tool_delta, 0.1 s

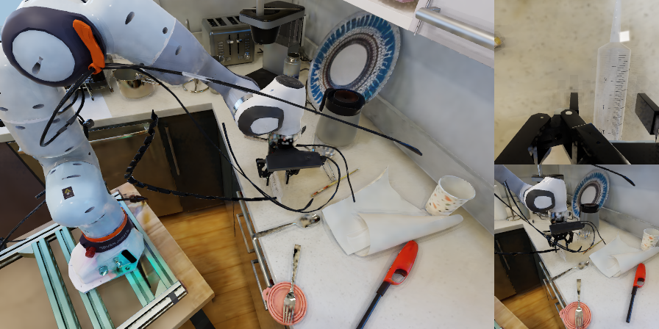R 96 633 554, -1 100 -3, -99 -2 -12, 59. Camera 658, 0 71 71, 100 0 0

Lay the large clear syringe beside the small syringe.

R497502502502497500501
